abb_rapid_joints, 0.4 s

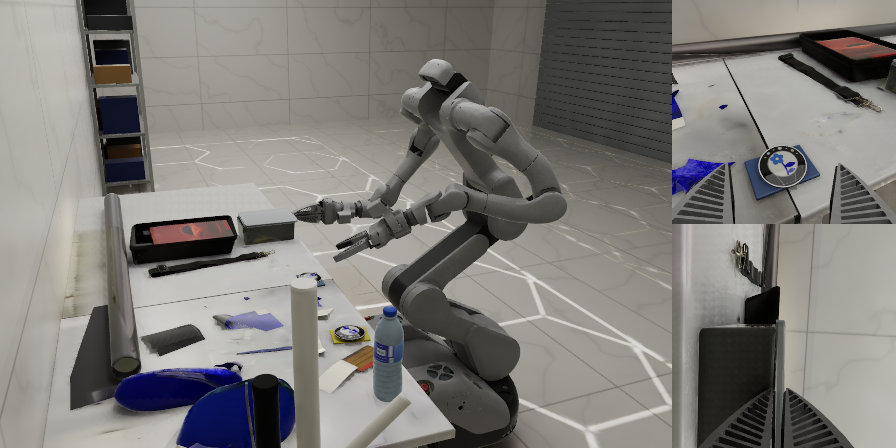R joints -103 -40 0 -101 -52 -9 -47, 385 -401 79, 100 0 4, -4 4 100, 7. L joints 99 26 11 -154 -10 40 5, 376 65 105, 79 -36 -49, -42 -91 0, 89. Camera 976 1689 831, -32 -88 -34, -94 34 0
T_ROB_R: MoveAbsJ [-103.4,-40.3,0.2,-101.2,-51.9,-9.0,-46.8], vmax, fine, tool0;
T_ROB_R: g_MoveTo 6.8;
T_ROB_L: MoveAbsJ [98.7,26.0,11.1,-154.3,-10.5,40.1,5.0], vmax, fine, tool0;
T_ROB_L: g_MoveTo 89.0;

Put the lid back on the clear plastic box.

T_ROB_R: MoveAbsJ [-102.6,-38.5,1.6,-99.5,-53.4,-6.3,-46.6], vmax, fine, tool0;
T_ROB_R: g_MoveTo 0.0;
T_ROB_L: g_MoveTo 90.6;
